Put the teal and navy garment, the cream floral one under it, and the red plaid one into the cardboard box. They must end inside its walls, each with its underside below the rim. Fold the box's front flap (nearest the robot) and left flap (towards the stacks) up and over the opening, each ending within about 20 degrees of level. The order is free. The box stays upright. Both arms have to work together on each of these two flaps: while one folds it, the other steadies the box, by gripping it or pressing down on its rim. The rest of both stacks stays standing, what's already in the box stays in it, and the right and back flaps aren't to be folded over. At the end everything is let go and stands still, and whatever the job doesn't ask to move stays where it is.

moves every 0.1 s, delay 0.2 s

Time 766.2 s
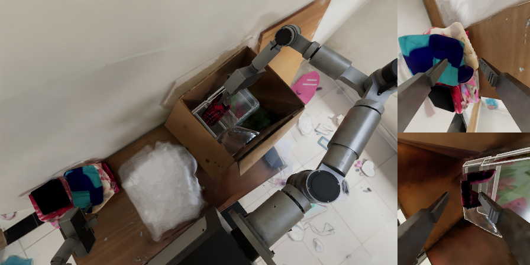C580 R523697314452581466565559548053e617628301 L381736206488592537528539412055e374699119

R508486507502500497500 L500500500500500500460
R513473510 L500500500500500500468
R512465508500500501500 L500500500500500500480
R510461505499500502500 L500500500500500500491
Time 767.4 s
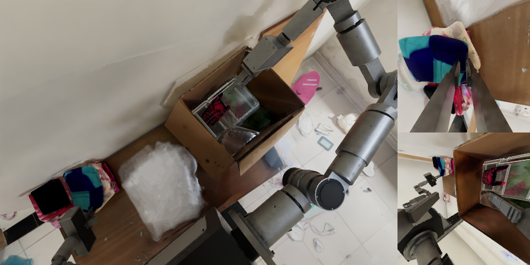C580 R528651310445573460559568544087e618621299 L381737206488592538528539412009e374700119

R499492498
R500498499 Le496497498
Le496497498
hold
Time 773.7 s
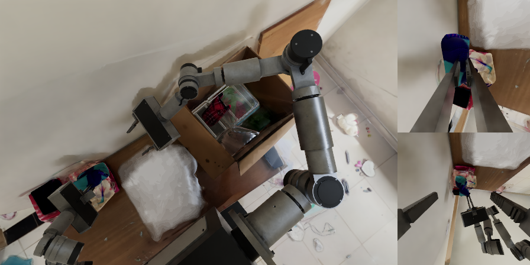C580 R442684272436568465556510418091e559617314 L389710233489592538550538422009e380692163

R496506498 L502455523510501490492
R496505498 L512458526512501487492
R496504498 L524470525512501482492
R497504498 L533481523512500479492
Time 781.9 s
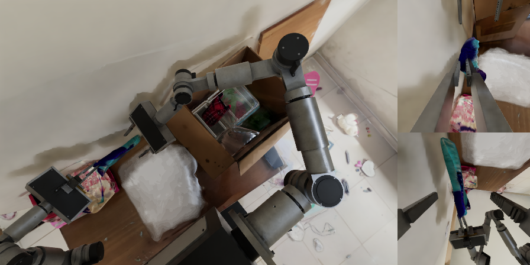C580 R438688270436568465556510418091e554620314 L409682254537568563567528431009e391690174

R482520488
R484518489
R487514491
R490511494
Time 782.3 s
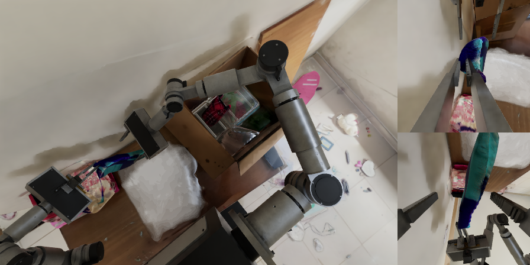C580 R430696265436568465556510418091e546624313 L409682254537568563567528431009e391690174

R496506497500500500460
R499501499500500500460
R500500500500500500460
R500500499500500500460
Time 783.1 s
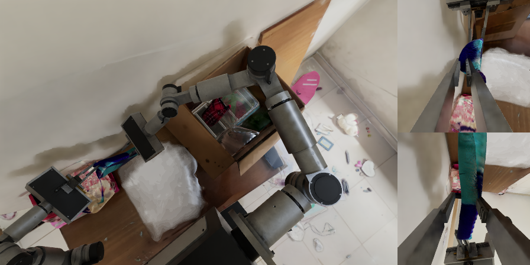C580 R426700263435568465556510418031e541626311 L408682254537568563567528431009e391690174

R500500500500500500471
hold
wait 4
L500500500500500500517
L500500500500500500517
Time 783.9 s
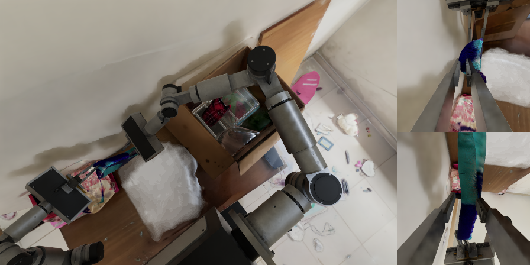C580 R426700263435568465556510418029e541626311 L408682254537568563566528431009e391690174

L500500500500500500511
hold
hold
hold
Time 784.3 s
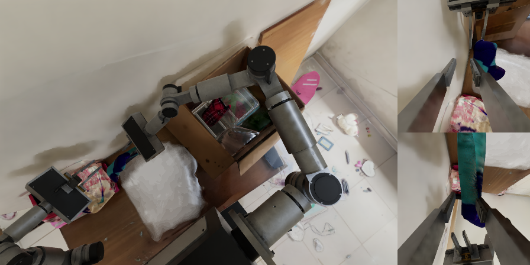C580 R427701264436569465556511418029e541626311 L409682254537568563567528431025e391690174

R504495501 L497501497500500501500
R508489503 L493502495
R517476508 L485504491499500502511
R524466511 L479506487498500504511
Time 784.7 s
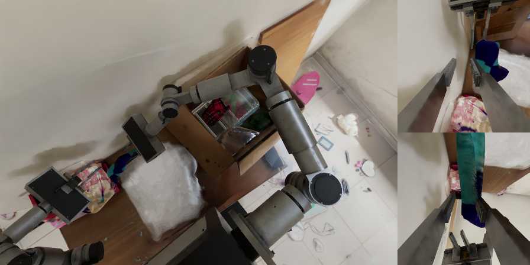C580 R428700263436569464557510418029e543625312 L408682253537568564567529431025e391690174

R531456514 L476509483498500504516
R537449515 L474511480497500504512
R539447514507490511490 L480515478495500505508
R539448510513479522490 L486519478494501506500
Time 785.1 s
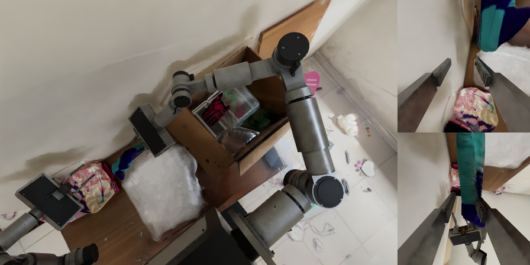C580 R440684267437569464557510418029e556618314 L399685247533571562565530430045e386690170

R541450510514477525490 L491530472491501508500
R542454509514477524490 L495538466488502510500
R544458510516478524490 L497542464487502510500
R547461512518479524490 L497543463487502510500
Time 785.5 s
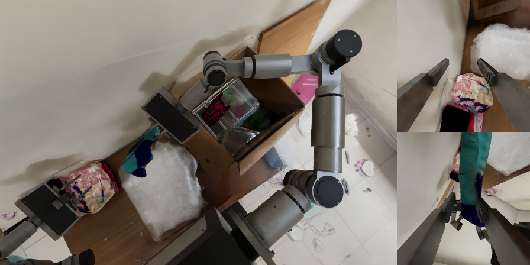C580 R457661271430555456570544444029e581620314 L393695236526581553561529426050e383692163

R551465516521482523490 L498544462486502510505
R552469516523484523490 L497544461486502510505
R553475521523485523490 L497543462487503510500
R554479521523484523490 L497541464488502509500
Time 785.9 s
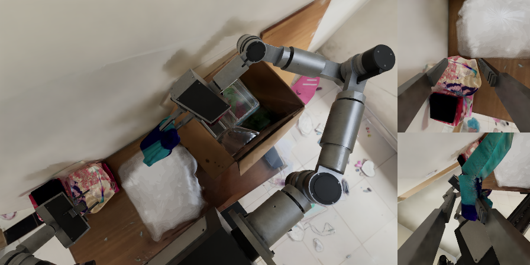C580 R478644276427544448558580485029e602626309 L392714220514593535554522419054e382698154

R552488523517489514490 L497534470490501508500
R549495524512493506490 L498527476492501507500
R552503529509496499490 L499517484494501504500
R555510534506500494490 L499511490496501502500
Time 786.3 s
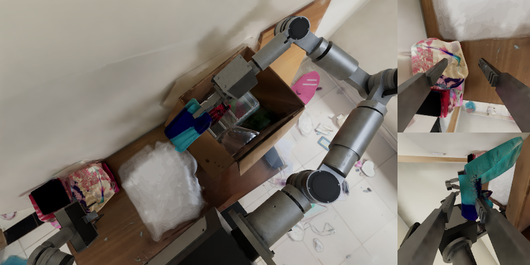C580 R501637285427541446535591521029e618627300 L390730206501598519550516415055e383702144

R549512529505500494490 L499505496
R541512525504500494490
R527508518502500496490
R516504511501500498490
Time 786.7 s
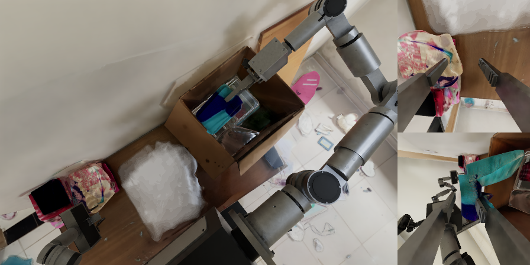C580 R523641298431551448541586530029e624626295 L390734202499599514548513413055e383703142

R507502505
R502500501
hold
hold
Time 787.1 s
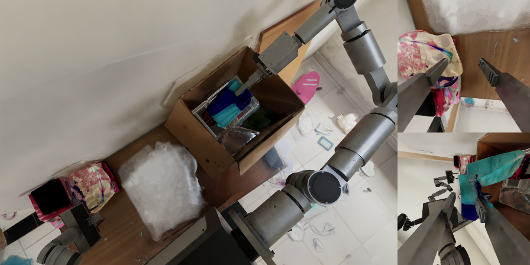C580 R529643302432553449543584531029e625626294 L390734202498599514548513413055e383703142

hold
R505504497
R509509494
R520518488501500500490
R529527482
R526539481503501495490
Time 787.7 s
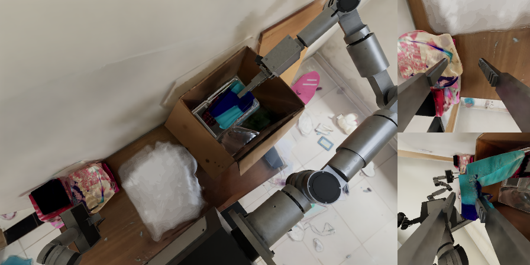C580 R532645300432554450543584533029e628625290 L390734202498599514548513413055e383703142

R522548480506501491490
R513552482507500490490
R506554485508500489490
R503546489507500491490
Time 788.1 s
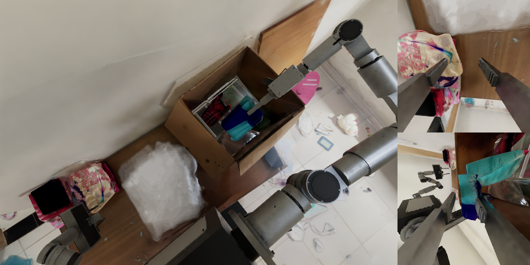C580 R542663292437563454550578538029e637624278 L390734202498599514548513413055e383703142

R502536492505500493490
R501531496502500497490
R501528498
R500522500
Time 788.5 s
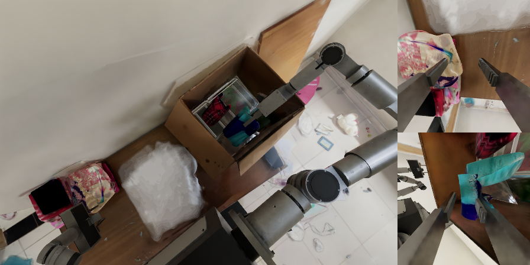C580 R543682288445573460558568544029e639624275 L390734202498599514548513413055e383703142

R500517500
R500509500
R500502500
R500500500
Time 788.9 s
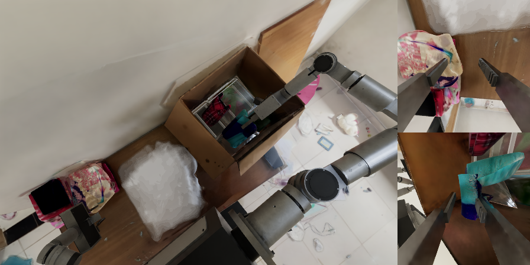C580 R543690288445573460559568544029e639623275 L390734202498599514548513413055e383703141

hold
R500505499 L498504500504503502500
R500509499 L495509500508506505500
R500510500 L489517499513510509500
R500510500 L486522499517514513500
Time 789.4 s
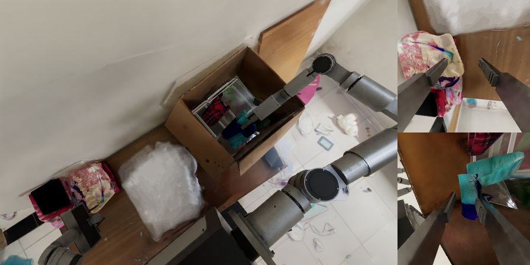C580 R543692288445573460559568544029e639623275 L389735203497598518545518413055e382703136

R500506500500500499528 L489522499511509509500
R501502500500500499528 L493521500504504503500
R501500500500500500523 L497517503
R500500500500500500510 L499513504
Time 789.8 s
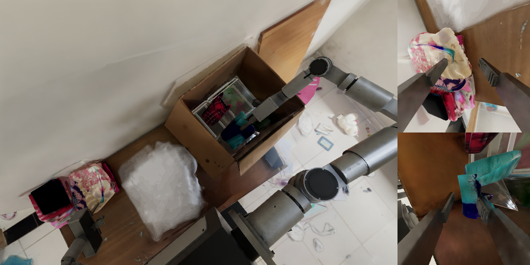C580 R543695287445573460559568544033e638623276 L386742203489592537528538412055e381703115

R500503500501500499505 L499506502500500500460
R500505500503500497500 L499501500500500500460
R501509500505500494513 L500500500500500500460
R501512501506500492511 L500500500500500500468
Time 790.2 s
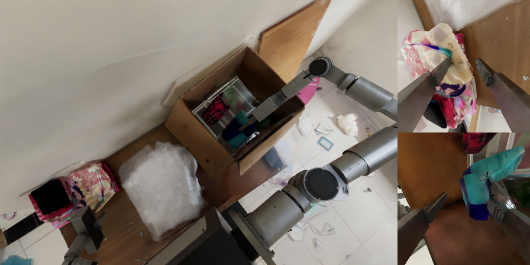C580 R543696287446575461560567544059e638623276 L384747205488592538527540412038e381703112

R503505503505500494509 L500500500500500500482
R506497504503500496505 L500500500500499500492
R511483509 L500500500500499500492
R515471513 L500500500500500500492
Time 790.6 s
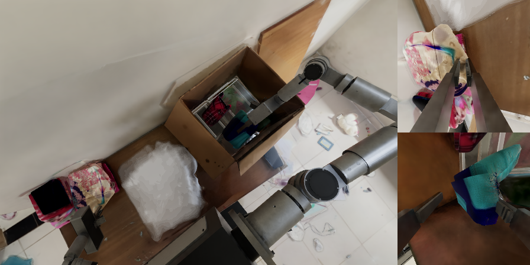C580 R544699288454582466566557549074e638623277 L384747205488592538526540412009e381703112

R507462515500500501500
R499458515499500502500
R484450518497499504507
R473444518496499506507
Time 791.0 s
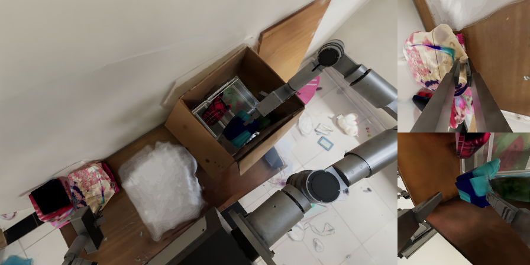C580 R548685294454582467567557548075e637624277 L384747205488592538527540412009e381703112

R468442520496500507507
R469442520496500506505 Le495497500
R472449518497499505506 Le495497500
R476457514497499504500
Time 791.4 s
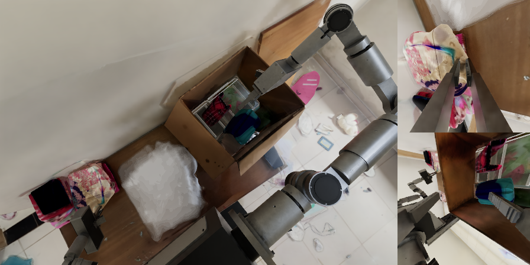C580 R537661302447576462562565544085e628625290 L384747205488592538527540412009e381703112

R483470509498500503500
R490482505499500502500
R496492502
R499498501
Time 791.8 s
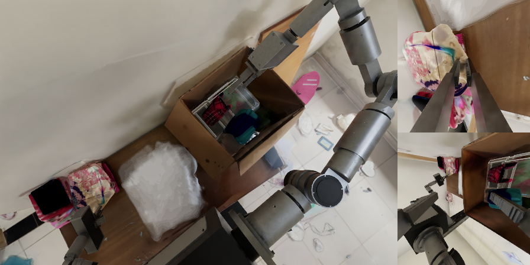C580 R529646307444572459557570543090e618623300 L384747205488592538527540412009e380703112

hold
hold
R495501497498503499500 L504495501
R489502494496505498500 L509491502500500498492
R477505487491511495500 L511483505501500496492
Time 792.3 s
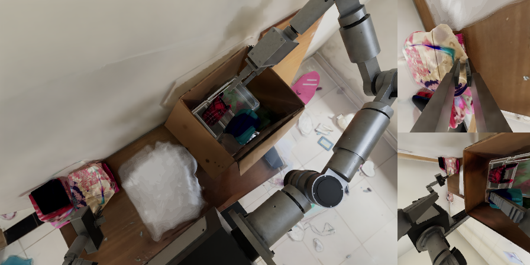C580 R527644308443571459558570541090e616623301 L384747204488592538527540412009e380703113

R467507482487516493500 L512477507500501496492
R455509476483521491500 L507467513499502494492
R447510471480525488500 L502459519498502493492
R445511470480525488500 L498455524501500494492
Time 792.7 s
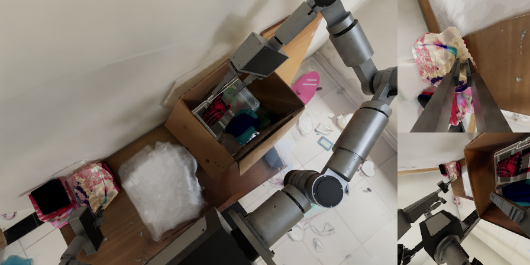C580 R516646302441569459570570516090e614623302 L389739207494593537529537412009e379703120

R445512470480525489500 L494451528506498496492
R445514471480526488500 L492451531510495497492
R446517472480526488500 L490450534513493498492
R446522474484520491500 L492449534512493496492
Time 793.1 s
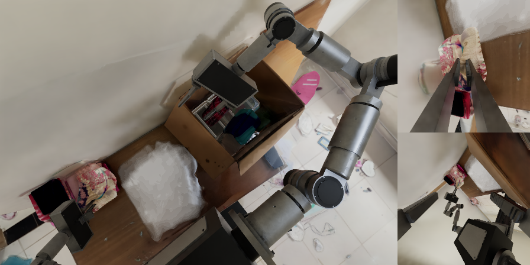C580 R492651289437567461577552464090e605621307 L387720217501591541534539414009e373697138

R448527474489513493500 L495449534510492493492
R449531475491510494500 L501449533509491491492
R450536476492509494500 L506449533509491489492
R450537477492509495500 L518463527506497484492
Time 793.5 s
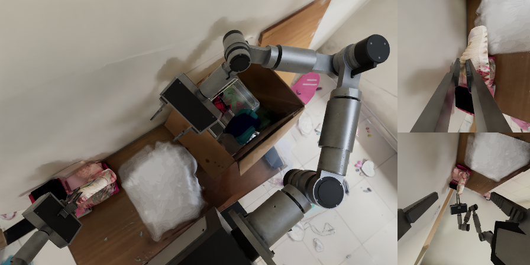C580 R468661278435567464568530434090e588619313 L385698231502583556548548427009e372691152

R450537478492509495500 L528475522505501480492
R456534479493508495500 L534485518504503479492
R462532480494507496500 L537492515503504479492
R469528484497503498500 L528496510502503485492
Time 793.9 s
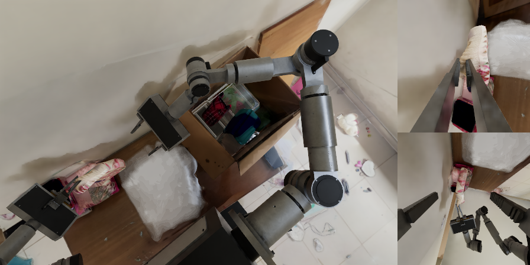C580 R447677269435568465559516421090e565622316 L393684242519575563562540433009e376687164

R474527484 L518497507502502491492
R476526486 L508498503501501496492
R477525486 L502500500
R483519489499500500493
